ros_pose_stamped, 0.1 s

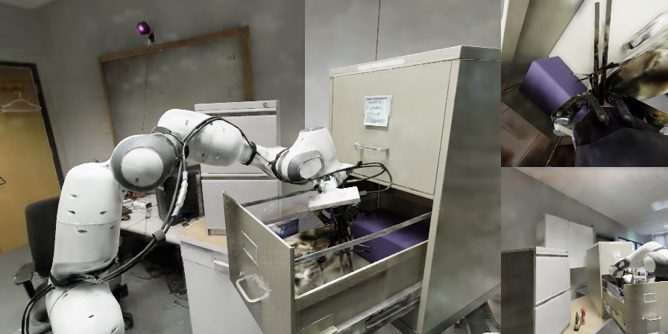R 596 -381 274, 23 -22 -95, -23 93 -28, 32. Camera -175 -548 681, 81 53 -25, 54 -84 -5
pose: {position: {x: 0.5963, y: -0.3809, z: 0.2735}, orientation: {x: -0.132, y: 0.978, z: -0.127, w: 0.102}}
gripper: {position: 0.0317}

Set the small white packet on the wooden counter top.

pose: {position: {x: 0.5914, y: -0.3786, z: 0.2734}, orientation: {x: -0.131, y: 0.979, z: -0.120, w: 0.099}}
gripper: {position: 0.0540}
